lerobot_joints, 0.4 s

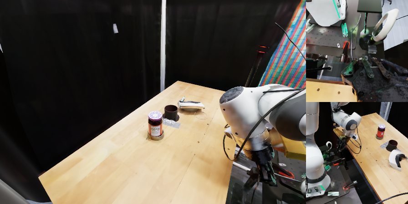R joints 12 15 26 -147 11 130 19, 190 228 37, -57 -11 -81, -18 98 -1, 20. Camera 351 655 486, 56 -65 -52, -77 -64 -1
{"j1.pos": 11.7, "j2.pos": 15.2, "j3.pos": 25.7, "j4.pos": -147.4, "j5.pos": 10.8, "j6.pos": 129.5, "j7.pos": 18.9, "grip.pos": 23}

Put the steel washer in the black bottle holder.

{"j1.pos": 8.5, "j2.pos": 9.1, "j3.pos": 23.7, "j4.pos": -142.5, "j5.pos": 9.6, "j6.pos": 120.2, "j7.pos": 15.3, "grip.pos": 0}
